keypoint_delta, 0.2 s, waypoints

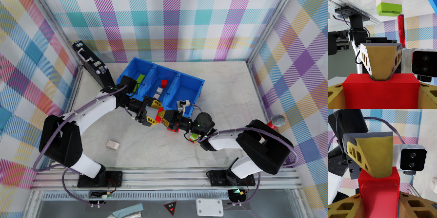R -24 647 335, -95 -8 30, -5 99 10, 31. L -32 645 339, 91 32 -27, 31 -8 95, 63. Camera 852, -1 87 50, 100 1 0

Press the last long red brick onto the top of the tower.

R500500500498530503501469497 L500501500487506462512499539
